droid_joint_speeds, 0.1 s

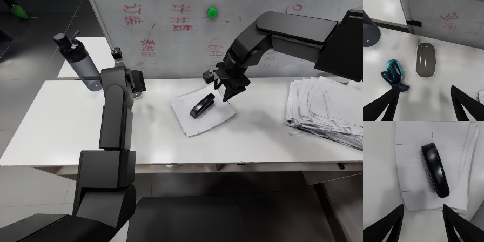R joints -71 27 88 -67 -40 68 40, 581 -118 121, -6 20 -98, 91 40 2, 55. L joints 19 2 -1 89 -6 14 -73, 627 213 105, 57 12 -81, 23 -97 2, 74. Torso joints 80. Base. Camera 219 23 557, 50 0 -87, 0 -100 0

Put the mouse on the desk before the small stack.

[0.12, 0.69, 0.00, -0.63, -0.75, -0.85, 0.55, 0.44, 0.08, -0.06, -0.01, -0.31, 0.02, 0.02, 0.20, 0.26, 0.000, 0.000, 0.000, 0.00]
